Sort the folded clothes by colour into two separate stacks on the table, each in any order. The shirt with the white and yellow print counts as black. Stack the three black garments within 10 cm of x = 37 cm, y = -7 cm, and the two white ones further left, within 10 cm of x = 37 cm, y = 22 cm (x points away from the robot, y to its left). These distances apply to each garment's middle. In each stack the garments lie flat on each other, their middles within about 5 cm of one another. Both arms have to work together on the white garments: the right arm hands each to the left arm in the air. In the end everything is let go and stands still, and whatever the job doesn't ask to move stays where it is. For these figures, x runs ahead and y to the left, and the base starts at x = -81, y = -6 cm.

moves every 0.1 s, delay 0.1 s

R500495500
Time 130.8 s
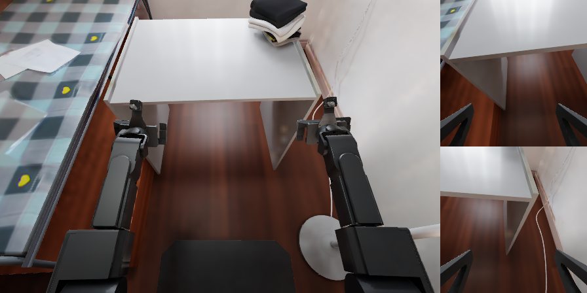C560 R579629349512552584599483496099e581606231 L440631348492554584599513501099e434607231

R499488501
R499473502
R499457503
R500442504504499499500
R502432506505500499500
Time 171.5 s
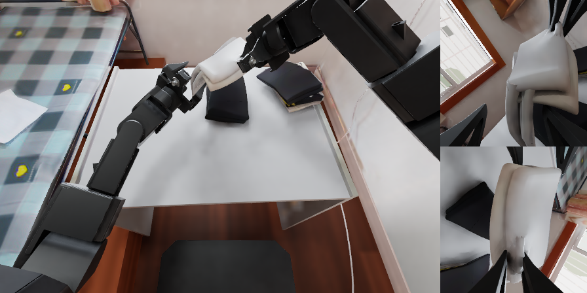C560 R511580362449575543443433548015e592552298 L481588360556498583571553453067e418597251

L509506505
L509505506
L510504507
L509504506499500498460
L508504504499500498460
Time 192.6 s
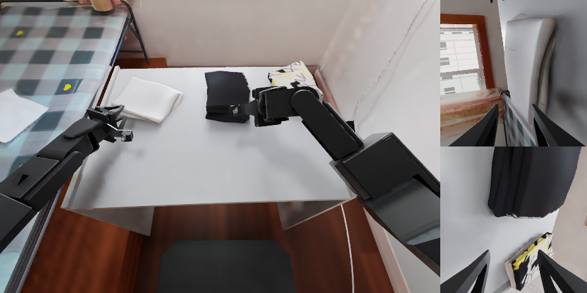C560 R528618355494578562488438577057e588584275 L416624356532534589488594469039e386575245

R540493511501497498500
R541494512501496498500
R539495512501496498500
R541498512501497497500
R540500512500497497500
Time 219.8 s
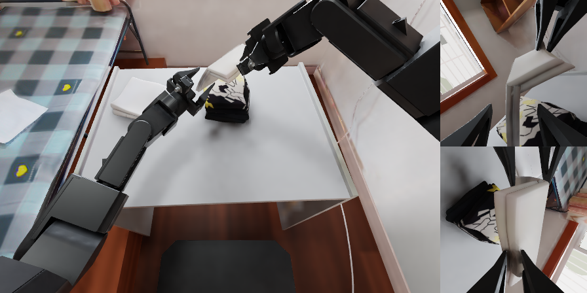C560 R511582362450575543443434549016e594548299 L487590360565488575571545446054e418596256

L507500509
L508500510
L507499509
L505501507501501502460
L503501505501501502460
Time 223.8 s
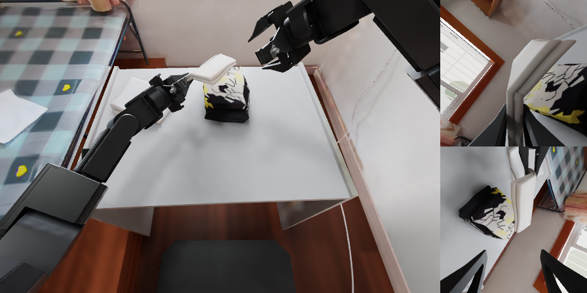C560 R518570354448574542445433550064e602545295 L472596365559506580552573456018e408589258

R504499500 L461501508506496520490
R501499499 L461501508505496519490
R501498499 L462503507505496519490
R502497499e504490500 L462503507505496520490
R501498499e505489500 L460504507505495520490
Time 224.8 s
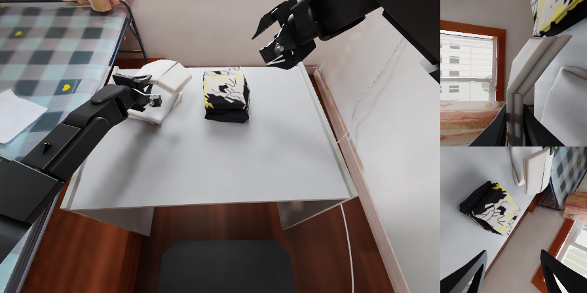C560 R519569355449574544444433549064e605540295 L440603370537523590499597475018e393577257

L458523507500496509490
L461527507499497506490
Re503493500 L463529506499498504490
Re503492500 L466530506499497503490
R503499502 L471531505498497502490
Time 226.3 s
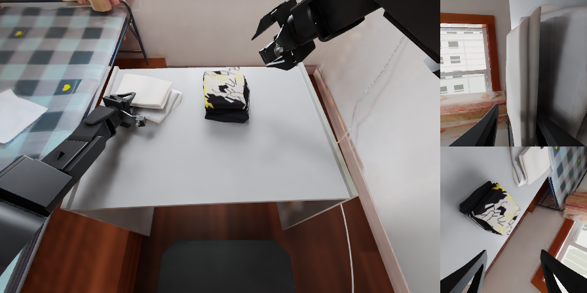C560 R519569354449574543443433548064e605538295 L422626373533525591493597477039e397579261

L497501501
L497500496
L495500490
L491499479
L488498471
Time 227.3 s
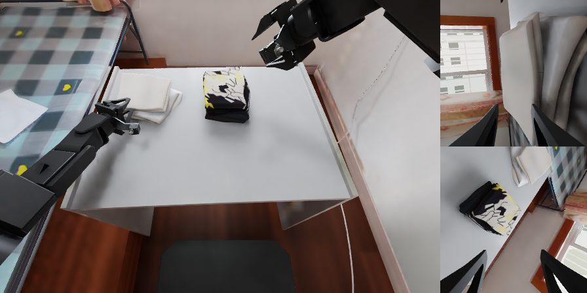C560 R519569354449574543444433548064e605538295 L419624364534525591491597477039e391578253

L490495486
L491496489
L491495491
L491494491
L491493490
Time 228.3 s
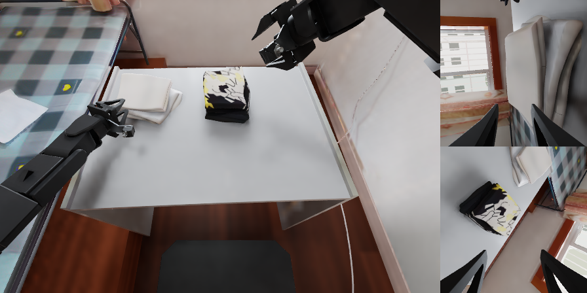C560 R519569354449574543444433548064e605538295 L418620360534524591491597477039e387576248

L492499495
L492499495
L493500496
L497501498
hold
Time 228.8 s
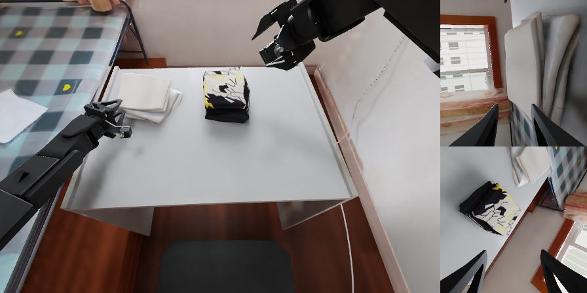C560 R519569354449574543444433548064e605538295 L416620359533525591491597477039e386575247

hold
hold
hold
hold
hold
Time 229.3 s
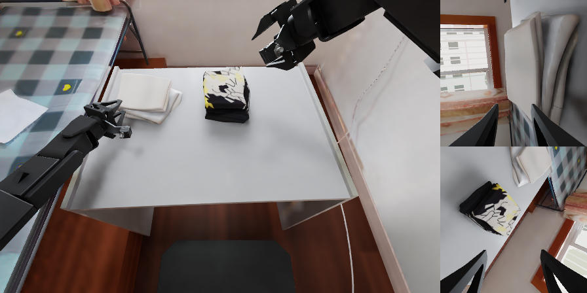C560 R519569354449574543444433548064e605538295 L416620359533525591491597477039e386575246

hold
hold
hold
hold
hold
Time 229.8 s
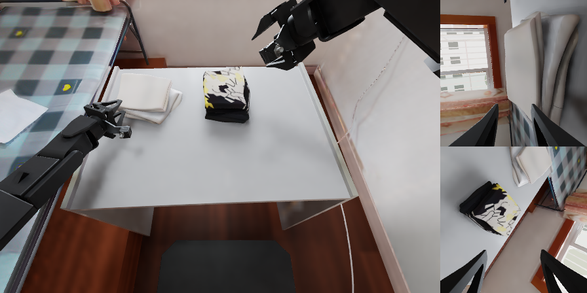C560 R519569354449574543444433548064e605538295 L416620359533525591491597477039e386575246

hold
hold
hold
hold
hold
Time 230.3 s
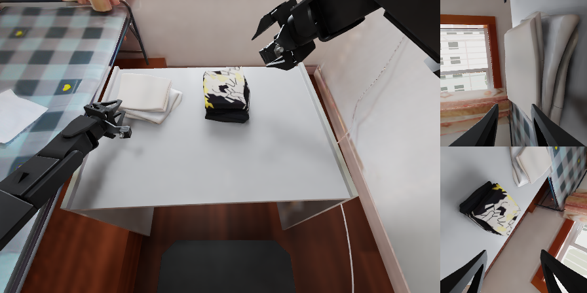C560 R519569354449574543444433548064e605538295 L416620359533525591491597477039e386575246

done
